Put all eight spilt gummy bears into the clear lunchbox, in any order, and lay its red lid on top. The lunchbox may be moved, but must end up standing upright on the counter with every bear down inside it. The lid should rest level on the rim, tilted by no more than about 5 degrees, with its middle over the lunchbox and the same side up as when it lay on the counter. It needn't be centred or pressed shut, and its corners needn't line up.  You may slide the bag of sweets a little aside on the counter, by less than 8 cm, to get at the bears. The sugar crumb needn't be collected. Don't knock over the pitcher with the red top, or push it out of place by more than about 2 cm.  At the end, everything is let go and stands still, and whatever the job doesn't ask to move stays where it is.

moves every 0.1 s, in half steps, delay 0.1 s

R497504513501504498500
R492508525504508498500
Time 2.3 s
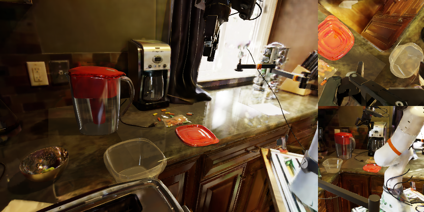C522 R538519390490596474462472412089e653455355

R487514544507514495493
R484518560509518495493
R480522580514524493489
R474524593516526493494
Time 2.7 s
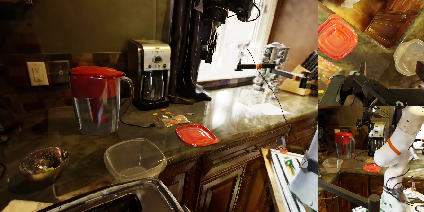C522 R537521395489597477457474414081e651454355

R471524601516530493489
R468524604516530493494
R467524605516532493490
R469524607516532493494
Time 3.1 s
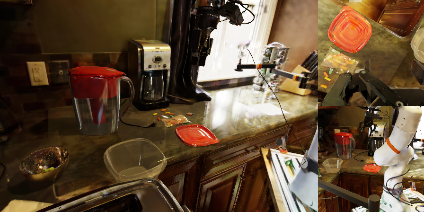C522 R534526407489598485445481419069e645453356

R469524607516532493489
R470524605518532494493
R468524604518532494489
R468524604517532496494
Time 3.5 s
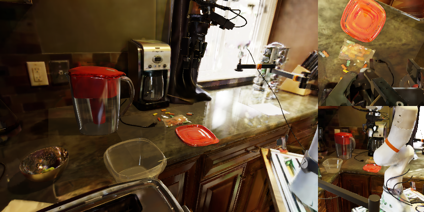C522 R530530421490599494432488427056e637452359

R468524604518532497490
R467524605518532497494
R469524599517530498489
R473520589514526499494
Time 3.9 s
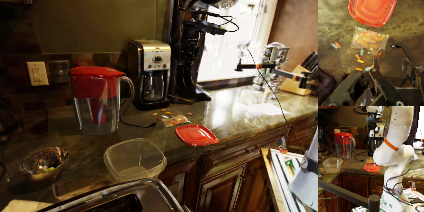C522 R526534433490599502423494436045e630452362

R477516577513522497500
R482506556510516498500
R486504548508514499494
R487500544508512499493
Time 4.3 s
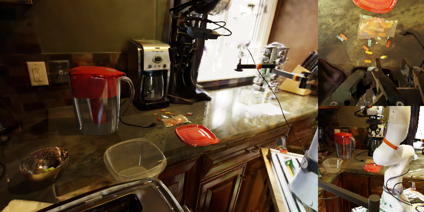C522 R523538444491599509416497445038e624452366

R490500541508512499495
R491502539508510499500
R491502536507510501500
R492502535506508499500
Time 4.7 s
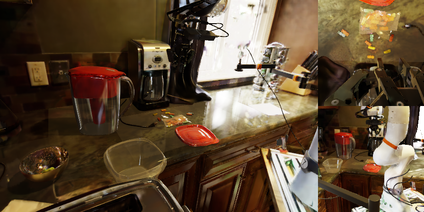C522 R521539448491599511414498449032e621453368

R493502533506508499500
R493500533507508498500
R494500529506508499500
R496498523506506499500
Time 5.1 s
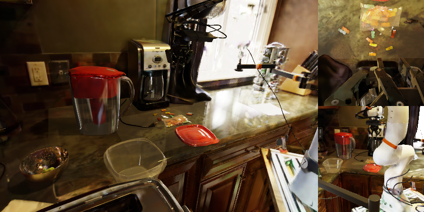C522 R521540451491599513412499452032e620453369

R497496519
R500494516
R500494516
R498494514
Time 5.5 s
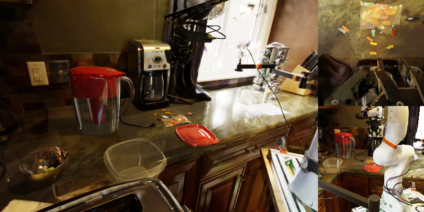C522 R520540452491599514412499453032e619453369

R498496512
R499498507
R499500504
hold
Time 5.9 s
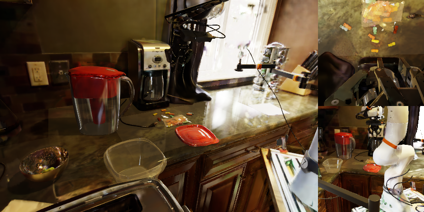C522 R520540453492598515411500454032e619453369

hold
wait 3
R512520505498486496500
R524540515498474493500
R538562524495458491500
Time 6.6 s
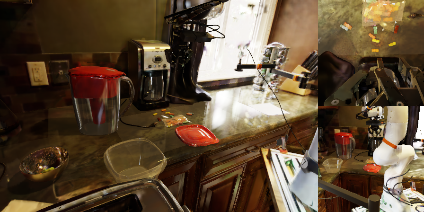C522 R521540454492599515412501452032e618454370

R547578528493450489500
R551586529492446491506
R551586527491446492506
R549584522489444494506
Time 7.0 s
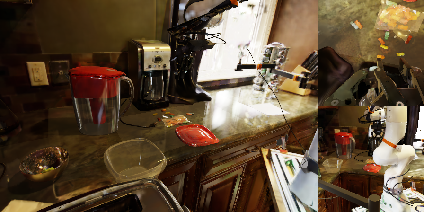C522 R527551459496599513425506434036e616454373

R547584521488444495500
R543584520487446497500
R543584520488446498500
R540586520488448498500
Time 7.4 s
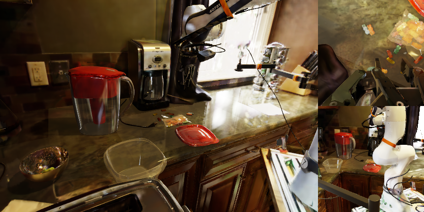C522 R534561463499600508443506418039e613456376

R540586520490450499500
R527562512492464501500
R522558508493470502505
R519550505493472502505
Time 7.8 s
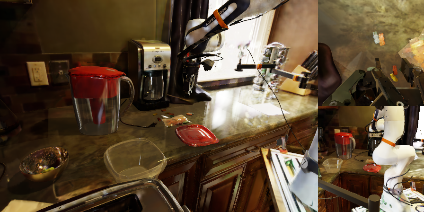C522 R540575468501600504465504406040e609458381

R517548504493474502500
R514536502495482503500
R510534501496486505500
R507530498496490505500
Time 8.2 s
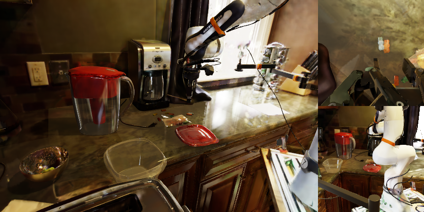C522 R542581469502600502475503403045e606460384

R505528497496490505500
R507526495496492505500
R505524497496492505500
R507522495496494505500
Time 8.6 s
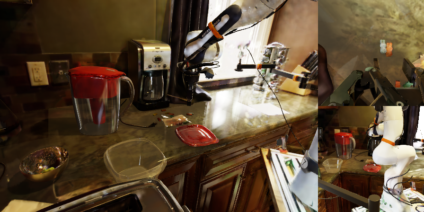C522 R543586470503600501479502402045e604461386

R505520497496494505500
R505520497498494506500
R504514495498496506500
R502508494498496506500
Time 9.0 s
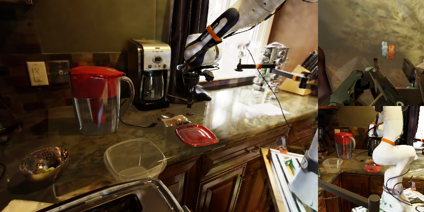C522 R544589470503600501481502402045e603462387

R504502493498498506500
R502500491498498506500
R502498491498498506500
R502498491498498506500
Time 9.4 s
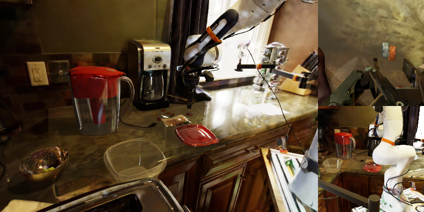C522 R544589470502600501481501402045e603462387

R504498493
R505496494
R505494494
R502494494
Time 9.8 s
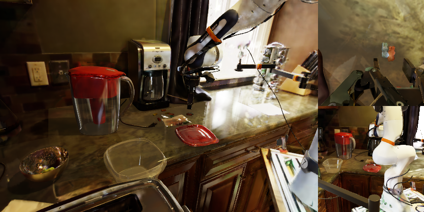C522 R544590470500600500482500402045e603462387

R501492496
R498494496
R500498497
hold
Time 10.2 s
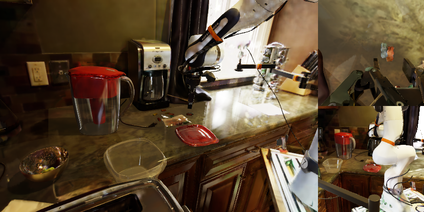C522 R544589470500600500482500402045e604462386

hold
hold
hold
hold
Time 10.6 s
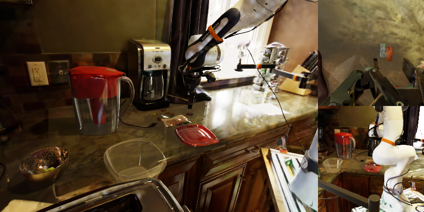C522 R544589469500600500482500402045e604462386

hold
R502520501500492500500
R504536501500486500500
R506548499500482500500
R503552503498488499500
R501550506498492499500
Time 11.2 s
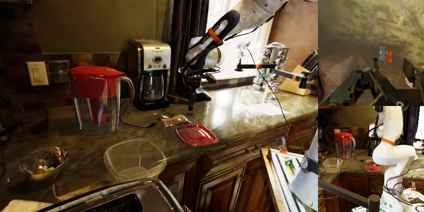C522 R545591469500600500487500401045e603462387

R499538507
R496532507
R496526507
R495522506
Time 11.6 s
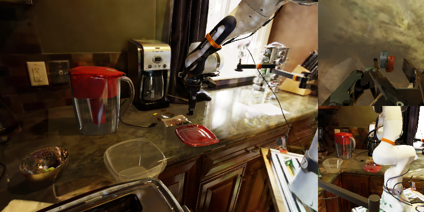C522 R546597468500600500490500400045e601464388

R495520506
R495518506
R495516506
R495516506
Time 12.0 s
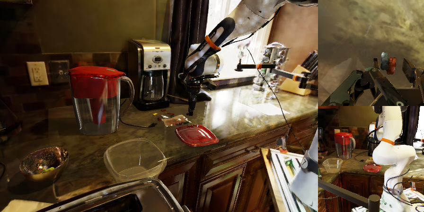C522 R546599469500600500490500400045e600464389

R495514506
R495514506
R495516506
R495516506
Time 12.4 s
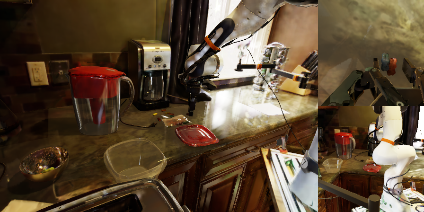C522 R546599469500600500490500400045e600464389

R493516505
R493516505
R493516505
R493514505
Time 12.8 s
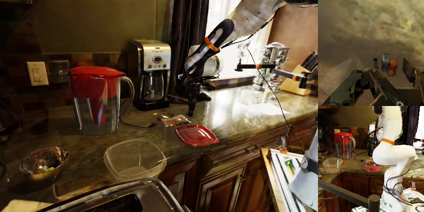C522 R546600469500600500490500400045e599465390

R493512505
R493512505
R493510505
R495510503
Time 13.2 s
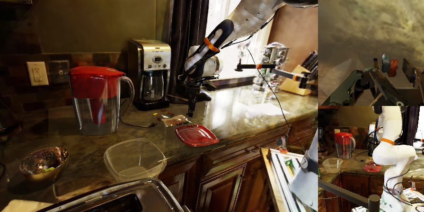C522 R546601469500600500490500400045e599465390

R496510505
R496510505
R496510505
R497510503
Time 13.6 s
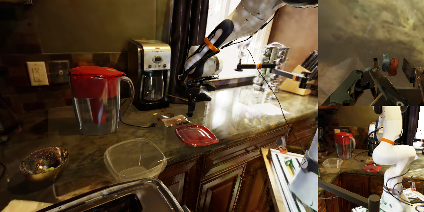C522 R545601469500600500491500400045e600465390

R499510502
R500510500
R503510500
R503510500
R503510500
R503510500
R504502498
R504496498
R504496498500500497460
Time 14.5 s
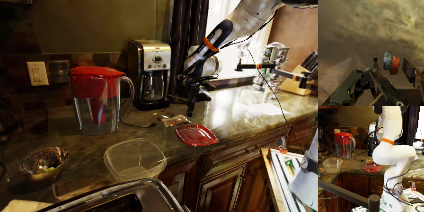C522 R545601469499600500491500400045e599465390

R504496498500500497460
R504496498500502497460
R507498498500502497469
R509494495500502497479
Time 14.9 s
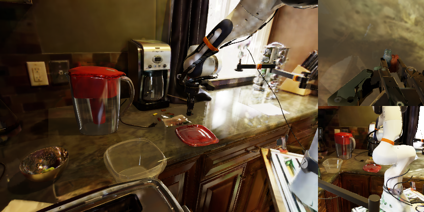C522 R544600470499600500491500400022e599465390

R511494496500502497479
R511494496500502497479
R511494496
R511494496
R511494496
R511494496
R511494496
R511494496
R511494496
R511494496
R511494496
R511494496
R511494496
R511494496
R511494496
R511494496
R511494496
R511494496
R511494496
R511468496
R511444496
R507414488
R503388481
R495374462
R488372446
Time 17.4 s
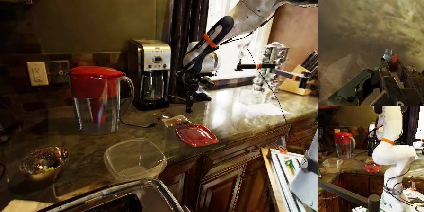C522 R543597470499600500491500400021e600465390

R479388425
R474406413
R473426405501504496490
R474440400501506496490
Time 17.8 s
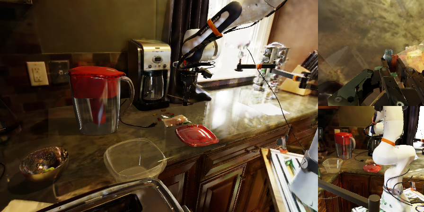C522 R536584464498600499491499400021e605460384

R477450400501506496490
R478454401501506496490
R480456402502504494490
R481456404502504494490
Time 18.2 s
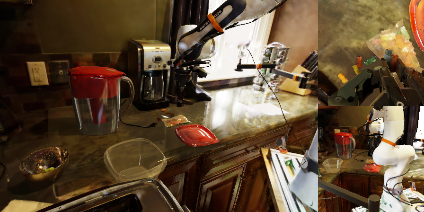C522 R526580450498600499490498400021e606459379

R480456405502504494490
R480456405504506495490
R480456408504506495490
R480456408504506495490
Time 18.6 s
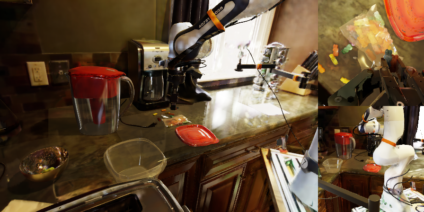C522 R519579439498600498490498401021e605458376

R482456409504504495490
R482456412504504495490
R482456415504504495490
R481454417505506494490
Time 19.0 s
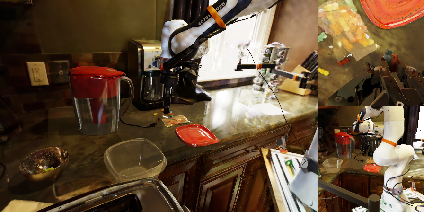C522 R510578424498600498489497401021e604458373

R480454418505506494490
R477452418505506494490
R476454420507504495490
R476456423507504495490
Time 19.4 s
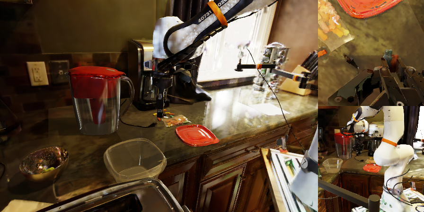C522 R503576412498600497489497401021e604457371

R476458423507504495490
R475460424505506494490
R473462426506506492490
R472466427508506494490
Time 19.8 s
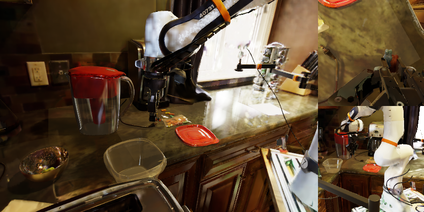C522 R496573397497600497488497401021e602458368

R472468427508506494490
R473468426508506494490
R475468424508504494490
R476466426507504495490
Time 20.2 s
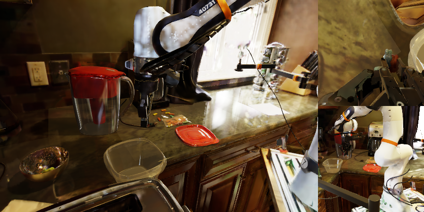C522 R489572384498600497487496401021e599459366

R480466424507506495490
R486468423508506494490
R493472421509506495490
R497476419509506495490
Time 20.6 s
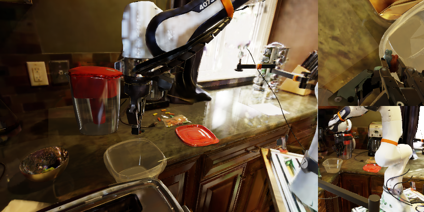C522 R484571370498600496487496401021e596460364

R501490423509504495490
R503502427509504495490
R504524446509504495490
R502544460510506498490
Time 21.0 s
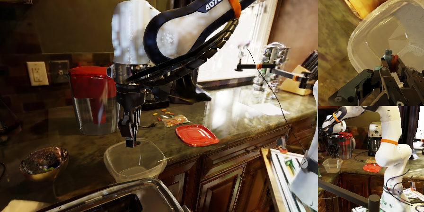C522 R482573355500600496486496401021e593461362

R500554484510506501490
R501554498510504501490
R505546509510504501490
R508522512509504502490
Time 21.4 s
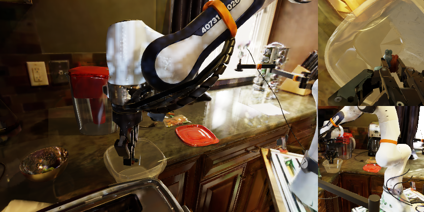C522 R482584350501600496485496401021e588464361

R510510513509502502490
R511502515510502503490
R513500516510502503490
R513500516512502502490
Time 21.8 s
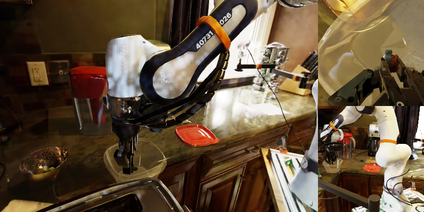C522 R481590350501600495485496401021e585466362

R513500516510502501490
R513498516510502501490
R510498516510502503490
R510496516510502503490
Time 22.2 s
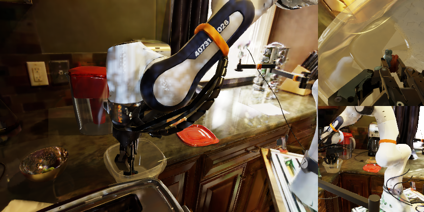C522 R481594350501600496485496401021e583467362

R510490516510504503490
R512484517512504502514
R512480517512502502511
R512476517512502502511
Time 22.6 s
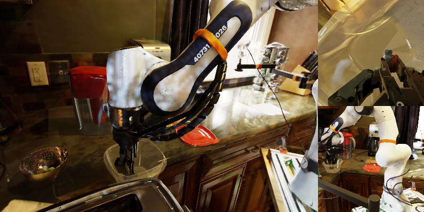C522 R481596350501600496485496401021e582468362

R512476517509502502500
R510476516509502502500
R511476515509502502500
R512478510507502501500
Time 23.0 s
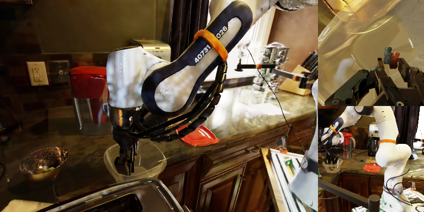C522 R481596351501600498485498401031e582468362

R515482504
R512488502
R509496502
R506502502
